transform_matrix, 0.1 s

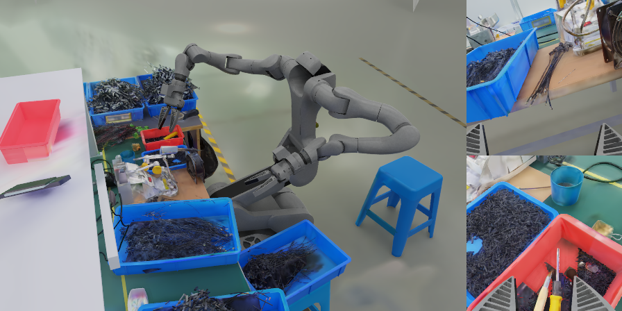R 603 -257 92, 45 41 -80, 62 -78 -5, 59. L 364 267 46, 93 2 -37, -10 -95 -31, 119. Camera 888 1480 1112, -28 -77 -56, -94 34 0
right matrix: 0.645 0.619 0.449 0.603 0.469 -0.784 0.407 -0.257 0.604 -0.052 -0.795 0.092; gripper: 0.059
left matrix: 0.351 -0.105 0.930 0.364 -0.326 -0.945 0.017 0.267 0.878 -0.309 -0.366 0.046; gripper: 0.119

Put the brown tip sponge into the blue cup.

right matrix: 0.708 0.494 0.505 0.654 0.394 -0.869 0.298 -0.274 0.586 -0.012 -0.810 0.121; gripper: 0.060
left gripper: 0.118
